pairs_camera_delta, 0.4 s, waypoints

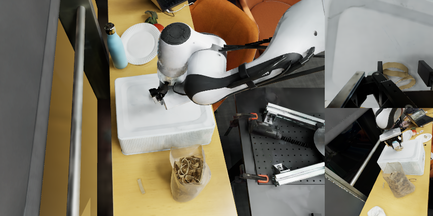R 24 -33 898, -2 42 91, -92 35 -19, 58. Camera 1009, 0 -45 -89

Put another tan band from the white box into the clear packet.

position x=-13 y=-13 z=+23 rotation rx=-2.3 ry=+4.1 rz=+6.1 grip=+1
